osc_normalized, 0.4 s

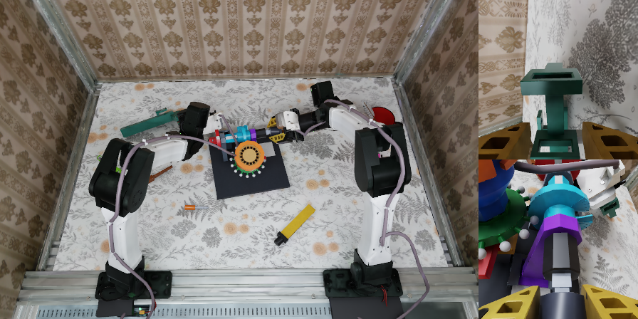R 424 -81 115, 3 90 -43, 91 15 39, 28. L 498 181 81, 80 21 -57, -53 -21 -82, 35. Camera -161 0 965, 50 2 -87, 0 -100 -2

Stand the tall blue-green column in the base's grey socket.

[-0.036, 0.050, 0.021, 0.033, 0.013, 0.034, 0.51, 0.000, 0.000, 0.000, 0.000, 0.000, 0.000, 0.28]
